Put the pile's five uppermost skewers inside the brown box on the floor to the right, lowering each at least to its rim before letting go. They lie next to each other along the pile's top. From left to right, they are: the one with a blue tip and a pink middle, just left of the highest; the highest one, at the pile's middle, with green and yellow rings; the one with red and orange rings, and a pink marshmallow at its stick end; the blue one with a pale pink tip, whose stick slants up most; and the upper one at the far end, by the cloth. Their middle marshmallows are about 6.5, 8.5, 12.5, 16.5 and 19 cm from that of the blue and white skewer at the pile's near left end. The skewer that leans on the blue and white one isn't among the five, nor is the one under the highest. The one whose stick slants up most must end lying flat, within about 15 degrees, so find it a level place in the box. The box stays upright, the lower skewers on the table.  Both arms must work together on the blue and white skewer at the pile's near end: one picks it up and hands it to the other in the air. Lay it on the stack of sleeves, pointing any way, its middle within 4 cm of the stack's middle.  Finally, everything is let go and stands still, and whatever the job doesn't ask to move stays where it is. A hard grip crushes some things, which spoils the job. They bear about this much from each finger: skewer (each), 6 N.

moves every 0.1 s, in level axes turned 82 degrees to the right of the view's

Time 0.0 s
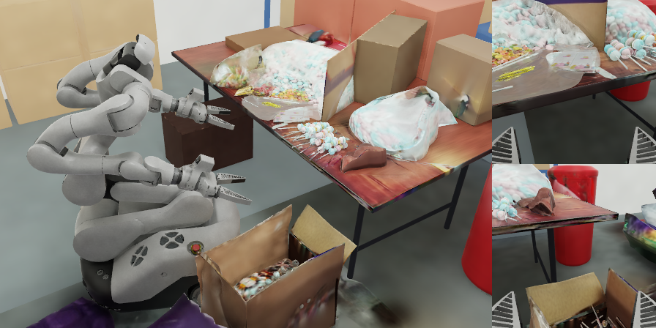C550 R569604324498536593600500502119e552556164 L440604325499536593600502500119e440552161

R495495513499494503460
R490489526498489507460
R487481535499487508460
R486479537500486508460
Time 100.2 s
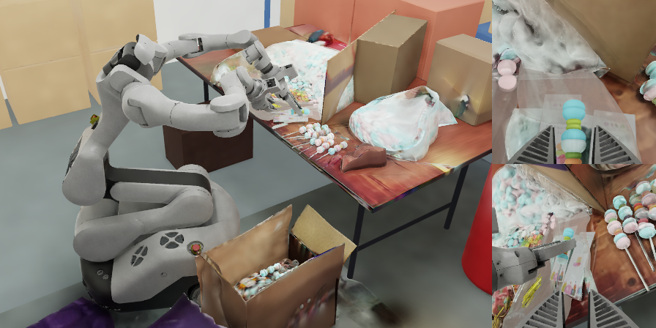C550 R473573364442564551578562511025e606519304 L439600400509581559599500486041e388525283

L498478494
L498469488
L498467484
L497466483
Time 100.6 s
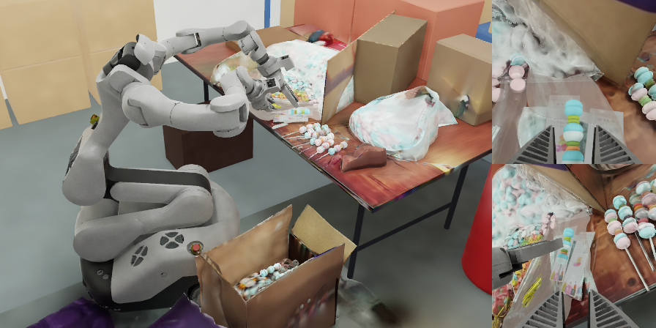C550 R473573364442564551578562511025e606519304 L439589395509581558599499486041e386520280

L496466483e494477486
L497479490e496482491
L497486500
L500496502
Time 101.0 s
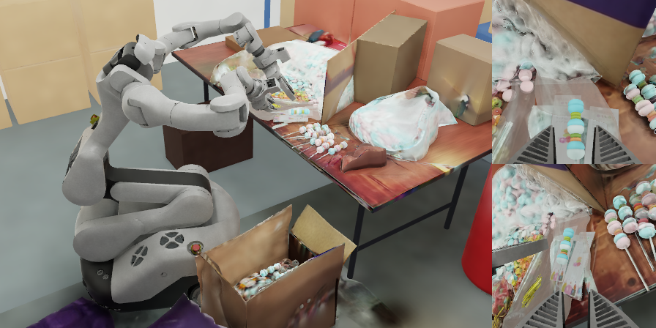C550 R473573364442564551578562511025e606519304 L437582392508580559599500486041e385515277

hold
hold
hold
hold
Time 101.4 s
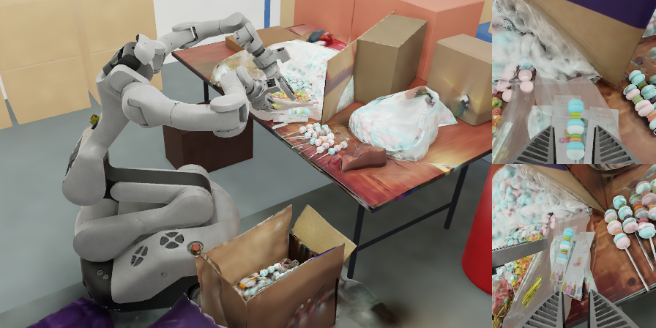C550 R473573364442564551578562511025e606519304 L437582392509580559599500486041e385515277

hold
hold
hold
hold
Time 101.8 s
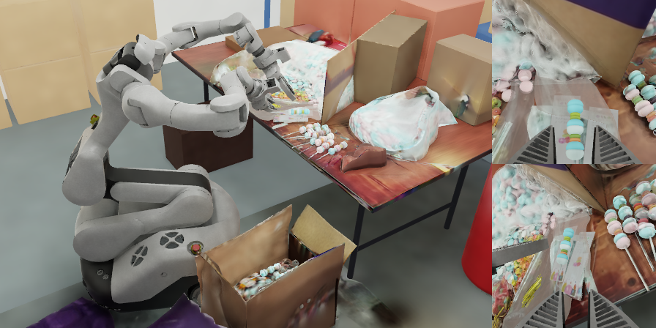C550 R473573364442564551578562511025e606519304 L437582392509580559599500486041e385515277

hold
hold
hold
hold
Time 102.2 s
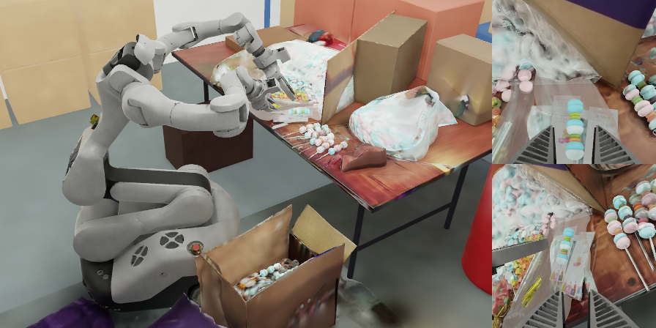C550 R473573364442564551578562511025e606519304 L438582392509580559599500486041e385515277

done
